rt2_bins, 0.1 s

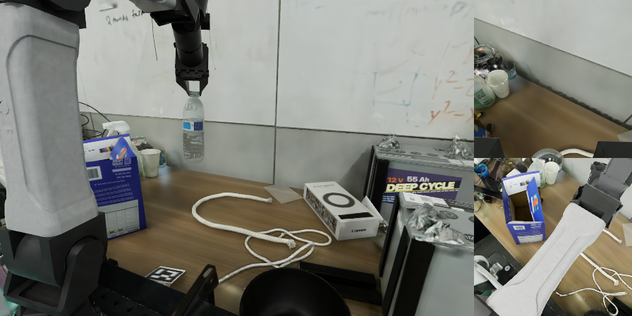R 462 135 378, 71 46 -53, 52 -85 -6, 26. Camera -77 -262 419, 84 42 -34, 44 -90 -2

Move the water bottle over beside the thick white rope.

0 131 119 113 127 130 125 254
